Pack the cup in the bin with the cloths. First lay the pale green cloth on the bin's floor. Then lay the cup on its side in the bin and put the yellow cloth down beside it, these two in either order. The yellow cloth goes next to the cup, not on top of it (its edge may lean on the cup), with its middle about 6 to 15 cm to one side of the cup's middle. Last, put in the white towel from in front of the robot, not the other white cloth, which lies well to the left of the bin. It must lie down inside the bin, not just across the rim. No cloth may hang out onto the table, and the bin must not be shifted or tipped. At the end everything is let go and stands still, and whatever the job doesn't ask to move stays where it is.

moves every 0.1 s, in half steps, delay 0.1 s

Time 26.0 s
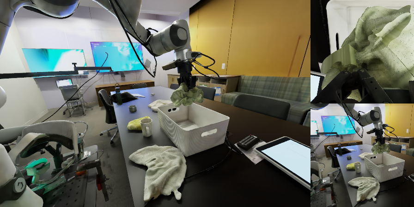C517 R544540402513599494466510594047e447455328

R580572505493500492490
R566560507493500492490
R558570510495500493490
R548580511496498491490
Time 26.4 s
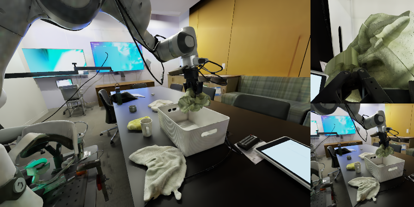C517 R552547401513599492468512594047e453462331

R545592512496498491490
R538576513497496489490
R533582515497496489490
R527588514497496489490
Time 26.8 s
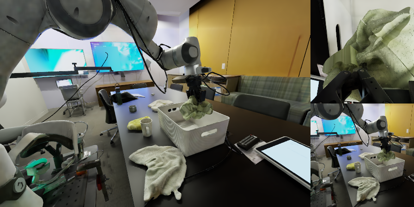C517 R556558400512599492468512594047e456468332

R523598512497498489490
R519580512497498489490
R517586511497498489490
R513590509495498488490
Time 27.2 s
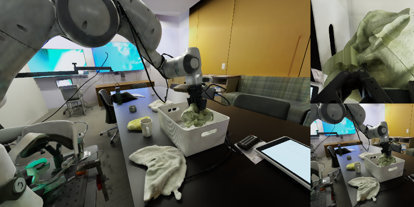C517 R558570400512599492468512594047e459472333

R512600508495500488490
R511582510495500488490
R509584509497500489490
R510580512497500489490
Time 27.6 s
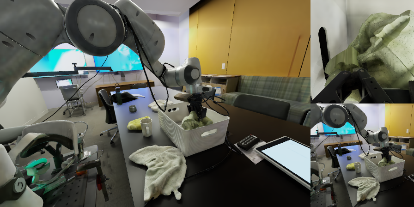C517 R558581399512599492467512594046e461477334

R511578510497500489490
R511572510495500488490
R510564512495498488490
R511552514496498487490
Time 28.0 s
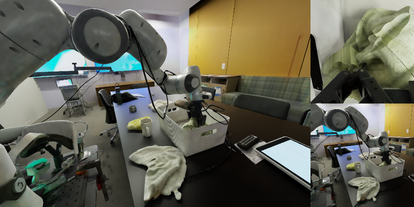C517 R558591399512599492467512594046e463481335

R512544515496498487490
R512538515496500487490
R511534513497500489490
R513534514497500489490
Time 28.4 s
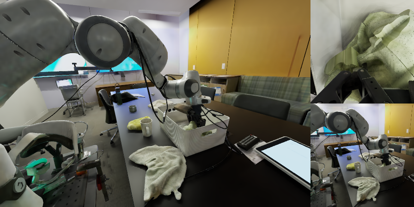C517 R558596399512599492467512594046e464484336

R513534514497500489490
R512534515497500489490
R512530515497498489490
R512524515497498489490
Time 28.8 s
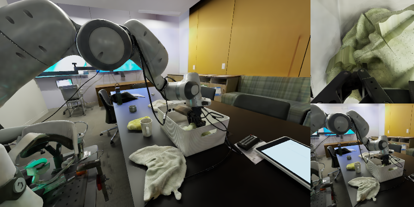C517 R558598398512599492468512594046e464485336

R512520515496498487490
R512516515496498487490
R511516514495498488490
R510516516497498489490
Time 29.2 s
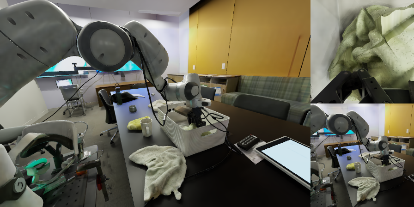C517 R559599398513599492467512594046e464486336

R506516514497500492490
R506512510498500495490
R505506503
R505500498
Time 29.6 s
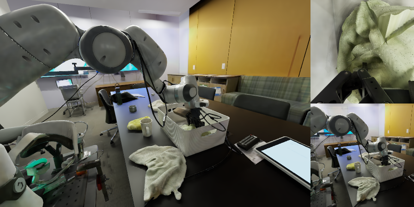C517 R559601401517598490467515593046e464488338

R504498497
R502496496
hold
hold
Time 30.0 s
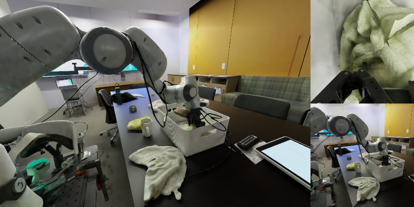C517 R560601400517598490468515593046e464488339

hold
hold
hold
R496500498
R496500500
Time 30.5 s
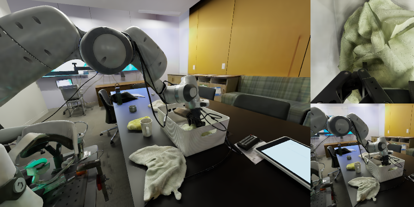C517 R560601400517598490468515593046e464488339

R496500500
R495500502500500500540
R495500502500500500540
R495500502500500500540
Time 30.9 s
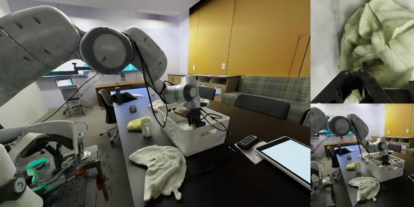C517 R560601400517598490468515593050e464488338

R495500502500500500536
R496500500500500500526
R496500500500500500517
R498498499500500500508
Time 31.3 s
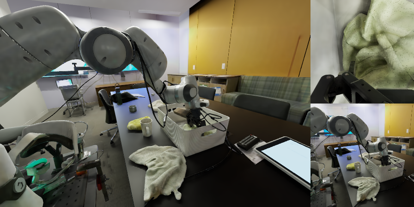C517 R560601400517598490468515593085e464488338

hold
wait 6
R498476499
R496456500
R489420503
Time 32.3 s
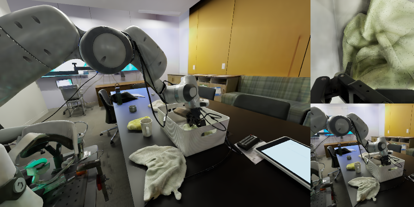C517 R560600401518598490468515593089e463487338

R480392503501500503500
R467374503503500504500
R454366501505500507500
R439368500509500509500
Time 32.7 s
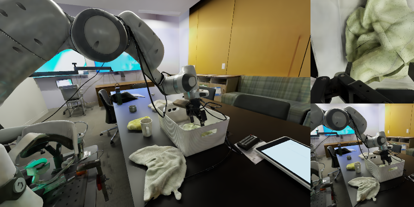C517 R560585403520598492468514594089e461479337

R430374500512498511500
R424382499514498512500
R420386499514496512500
R428406497511494513500
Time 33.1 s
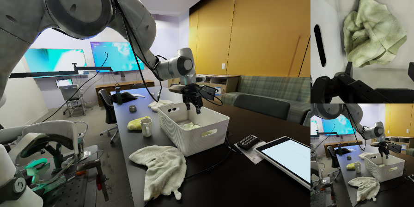C517 R554568406519598498468508594089e455466332

R437424495510494512500
R456456493506496510500
R471482492504496509500
R482500491503496508500
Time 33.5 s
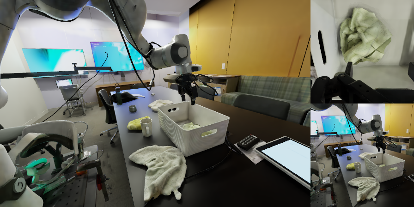C517 R546553406517598504467502594089e449456327

R489506495501496507500
R494504499502496505500
R496500500502496505500
R497498501502496505500
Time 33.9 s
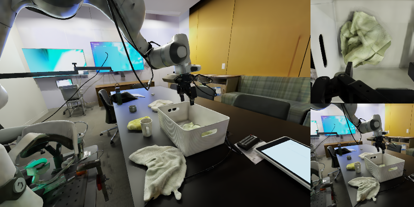C517 R544554406516599504467501594089e448455327

hold
hold
hold
R501496503
